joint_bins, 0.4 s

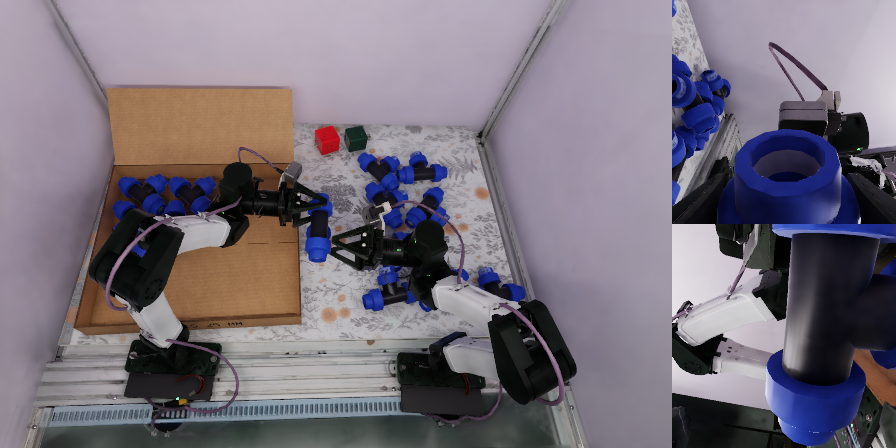R joints 27 70 22 49 -60 78, 196 -40 236, 4 100 0, 21 -1 -98, 92. L joints -26 97 45 50 65 -81, 292 -2 233, 0 -100 -1, -13 -1 99, 55. Camera -182 3 989, 50 -5 -87, 3 -100 7

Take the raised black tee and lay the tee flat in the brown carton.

114 144 159 88 141 118 255 145 117 131 86 110 141 109
